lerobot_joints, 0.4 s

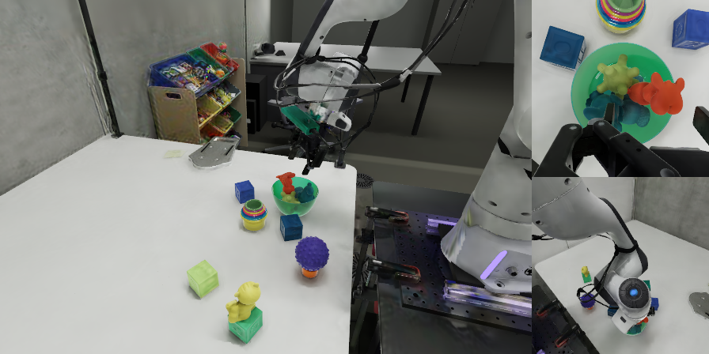R joints -24 22 -6 -138 66 162 46, 437 -257 156, 32 11 -94, 66 -74 13, 82. Camera 326 550 640, 21 -81 -54, -97 -26 0
{"j1.pos": -23.6, "j2.pos": 21.5, "j3.pos": -6.1, "j4.pos": -137.8, "j5.pos": 65.6, "j6.pos": 161.6, "j7.pos": 46.3, "grip.pos": 93}

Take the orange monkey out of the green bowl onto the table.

{"j1.pos": -27.0, "j2.pos": 24.2, "j3.pos": -5.7, "j4.pos": -134.2, "j5.pos": 67.9, "j6.pos": 157.4, "j7.pos": 43.0, "grip.pos": 94}
